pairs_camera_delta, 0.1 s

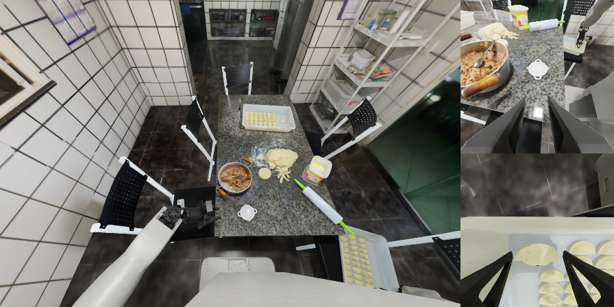R 780 768 757, -8 76 65, -95 -25 17, 85. L -57 280 685, 83 17 53, 21 78 -58, 40. Base. Camera 814, 1 -59 -80

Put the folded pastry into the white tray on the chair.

R: position x=-13 y=+7 z=-1 rotation rx=-0.9 ry=-0.9 rz=+0.4 grip=+1 | L: rotation rx=+0.0 ry=+0.1 rz=+0.0 grip=+1 | base forward=+0 left=+0 turn_left=+0.0
